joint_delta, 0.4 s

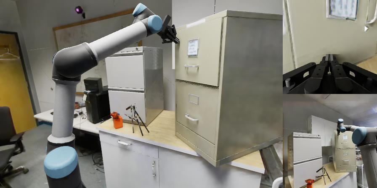R joints -205 -77 54 -124 -99 96, 689 -221 689, 68 -49 -55, -44 32 -84, 1. Camera -245 -558 594, 81 54 -23, 54 -84 -5

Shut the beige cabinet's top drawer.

R498508491501503498499
